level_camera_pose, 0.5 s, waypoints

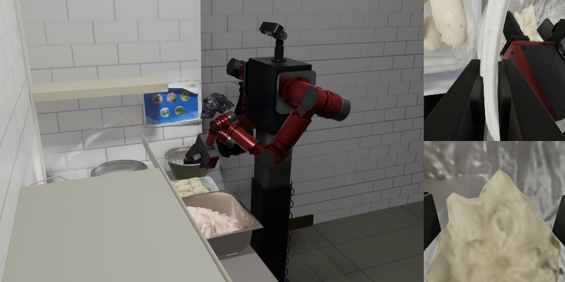R -138 860 1868, -60 79 -13, -36 -12 93, 78. L -49 763 1763, -24 85 46, -39 -52 76, 7. Camera 891, 0 34 94, 100 0 0
R466715717440579487464488593078 L488691691476585546461448576007

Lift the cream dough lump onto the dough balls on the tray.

R470708717449584481460496591078 L488691691476585546461448576002
